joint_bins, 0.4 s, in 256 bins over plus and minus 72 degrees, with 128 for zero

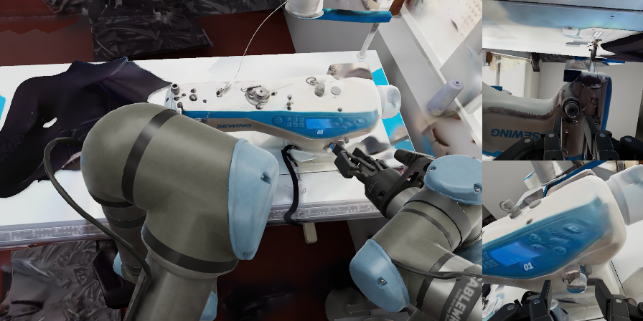R joints -56 -67 -146 -175 -73 218, 403 -283 149, 87 21 -44, 0 -91 -42, 53. L joints -120 -144 -140 100 118 172, 421 45 132, 100 -3 -7, 2 99 -11, 30. Camera 81 3 764, 46 -8 -89, -9 -100 4

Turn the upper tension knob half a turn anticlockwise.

128 128 128 128 128 128 152 127 149 125 110 129 128 86
